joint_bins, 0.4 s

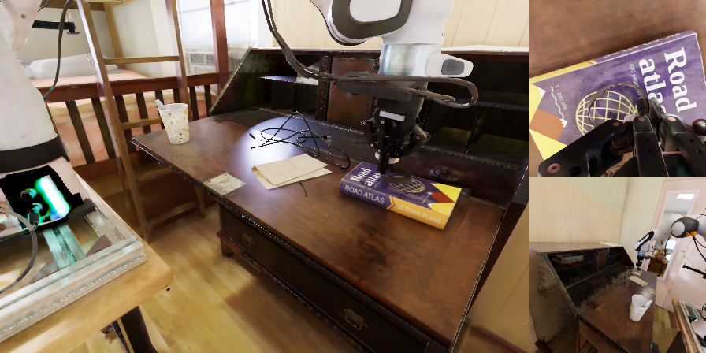R joints -23 41 -27 -92 21 129 -39, 476 -499 44, -3 -2 -100, 30 95 -3, 4. Camera -31 -639 268, 65 60 -46, 68 -74 -1

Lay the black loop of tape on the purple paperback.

128 128 128 128 128 128 128 89
